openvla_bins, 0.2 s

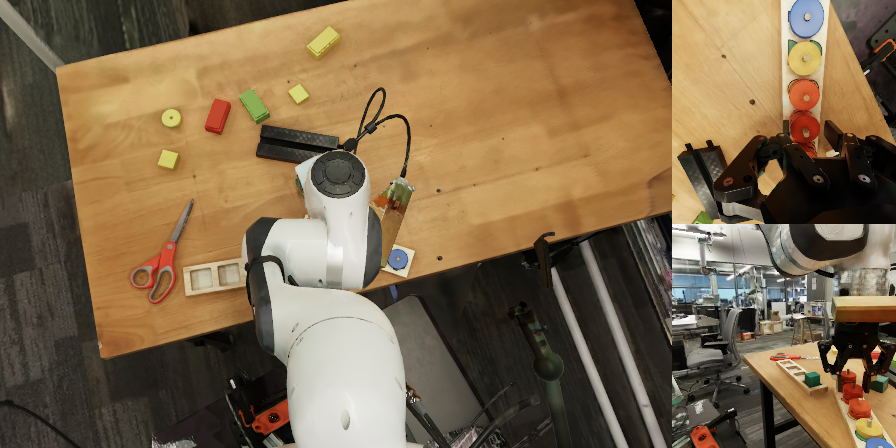R -2 22 1103, 0 25 97, -34 91 -23, 44. Camera 1118, 0 -26 -97

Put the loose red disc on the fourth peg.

137 128 123 129 128 127 228
